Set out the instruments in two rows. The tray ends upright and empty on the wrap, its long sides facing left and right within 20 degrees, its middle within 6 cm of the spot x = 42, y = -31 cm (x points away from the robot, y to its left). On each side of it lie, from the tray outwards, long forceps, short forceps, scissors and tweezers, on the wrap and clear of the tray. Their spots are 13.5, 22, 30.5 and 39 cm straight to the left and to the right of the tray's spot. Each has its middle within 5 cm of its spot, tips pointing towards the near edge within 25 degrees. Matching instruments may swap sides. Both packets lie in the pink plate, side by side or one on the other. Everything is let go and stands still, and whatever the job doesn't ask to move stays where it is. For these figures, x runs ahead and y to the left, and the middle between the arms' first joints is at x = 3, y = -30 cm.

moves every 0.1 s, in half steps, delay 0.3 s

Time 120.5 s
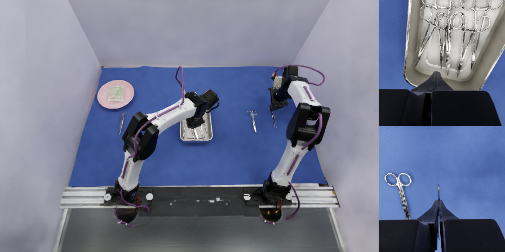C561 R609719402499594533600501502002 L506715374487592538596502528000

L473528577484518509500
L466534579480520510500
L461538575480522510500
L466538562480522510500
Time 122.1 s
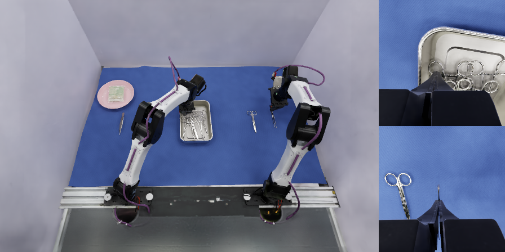C561 R609719402499594533600501502002 L496727399485593534598509518000

L510518531494504498500
L501512522492504499500
L492508499489504501500
L489500494489504501500
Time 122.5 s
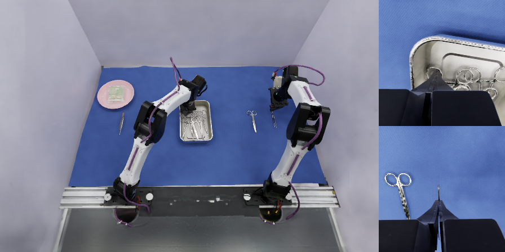C561 R609719402499594533600501502002 L498730403486593535598508518000

L491476489489504501500
L494448485490504499500
L505440461495500496500
L514450435498496495500
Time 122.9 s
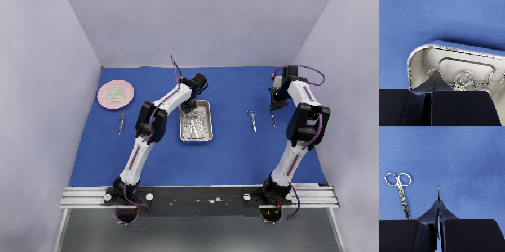C561 R609719402499594533600501502002 L498729403485593534598510518000

L519462409498494495500
L531464405503492492500
L538468416508490490500
L532476433510486491500
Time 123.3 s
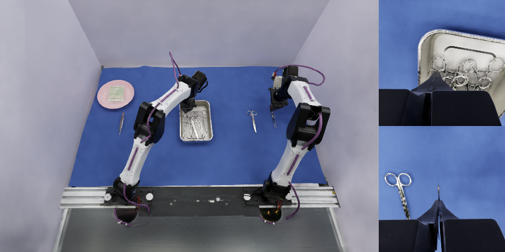C561 R609719402499594533600501502002 L497722396484594532598510519000

L524484449510486491500
L518488462507486492500
L513492469506488494500
L512492477506490494500
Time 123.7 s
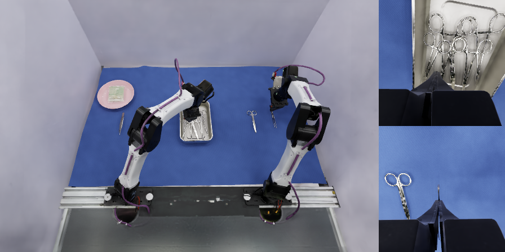C561 R609719402499594533600501502002 L503717382486593534598507521000

L511492481504492495500
L510494484504494495500
L507494486503494497500
L505496485503494497500
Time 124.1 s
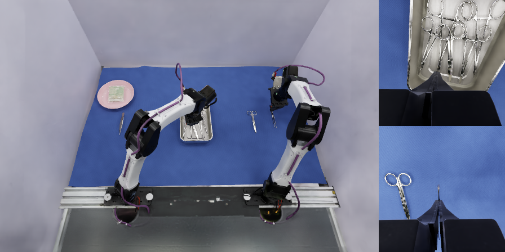C561 R609719402499594533600501502002 L505716377487592536597504525000

L505494485503496497500
L505494485
L503494492
L503496497
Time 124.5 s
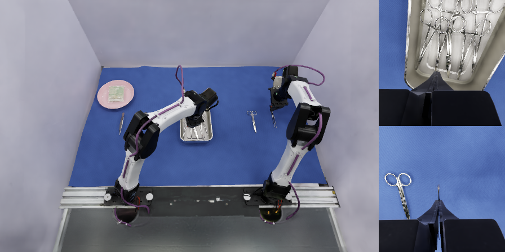C561 R609719402499594533600501502002 L506716374487592537596503527000

hold
hold
hold
R501520498 L509520503500498500520
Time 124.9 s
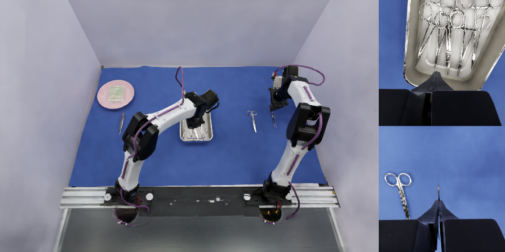C561 R609719402499594533600501502002 L506715373488592537596502528000

R500542500 L520542505500498500520
R500556500 L526558505500500500518
R499564496 L526570505
R501562498 L521576505496500505500
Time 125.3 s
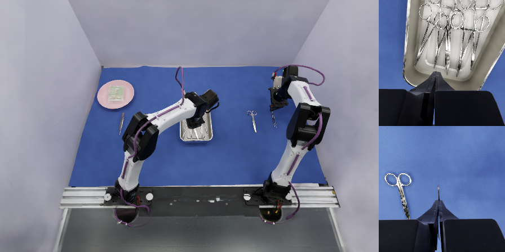C561 R609720403499594534600500502002 L507715373488592538596500528019

R500546500 L513564505496500505500
R502536501 L508556503496500505500
R501530498 L504550501
R499530496 L502550501
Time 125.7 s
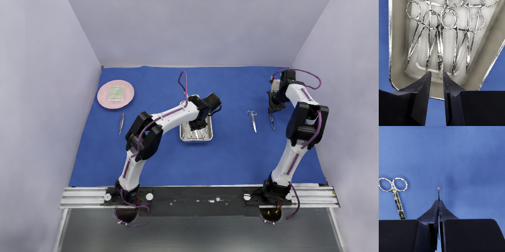C561 R609726402499594533600501502002 L510722374489592539596500528020

R500530494 L500552500496500505500
R500530494 L501552498494500504500
R499528491 L500550500494500504500
R499526491 L501550498494500504500
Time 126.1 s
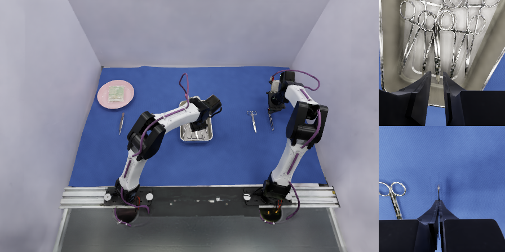C561 R609728403499594535600500502002 L511724374490591539596499528020

R499524489 L499546497494500504500
R499522491 L497542497494500506500
R499522491 L499536497494500504500
R499520491 L499534497494500504500
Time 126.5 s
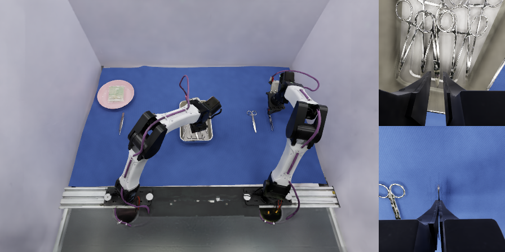C561 R609728403499594535600500502002 L511727374490591540596499528020

R500512494 L499532497494500504500
R501504498 L497532497494500506500
L496530494494500506500
L497518497
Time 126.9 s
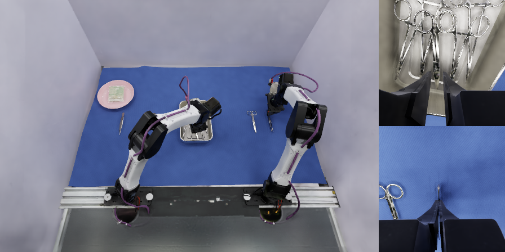C561 R609731402498594533600501502002 L511728374490591540596498528020

hold
hold
R500498500500500500531 L500502500500500500480
R500496500500500500531 L502500501500500500480
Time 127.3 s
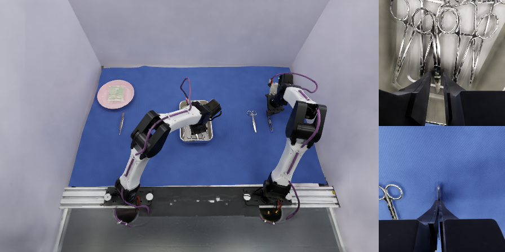C561 R609731402499594533600501502002 L511731374488592538596501528020

R500494500500500500525 L500500500500500500489
R498492499 L500500500500500500492
R500464500 L501498503500500500492
R500434500 L501498503500500500492
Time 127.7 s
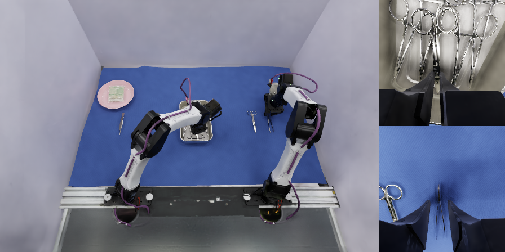C561 R609731402499594533600501502032 L511731374488592538596501528009

R471412498 L500476500
R442396501 L499454497
R415412494 L499432497
R393426491 L500410500
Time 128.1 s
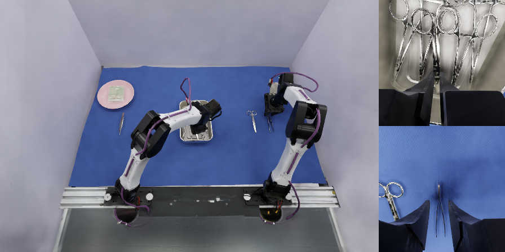C561 R609728402498595532600501502032 L511731374488592538596501528009

R391442490 L503396503
R427456492502506501500 L500412500
R433458492503508499500 L485412499501502498492
R431456493503510499500 L469412498
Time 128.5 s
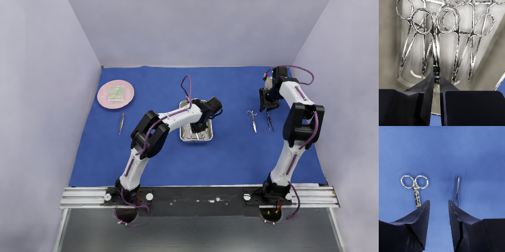C561 R595721402498595532600501505032 L511725374487592537596503528009

R415452494504508499500 L461398501501504496492
R425452497506504500500 L471404505505506493492
R424450499506506500500 L452416511505508493492
R427450498506508500500 L435438511503512492492
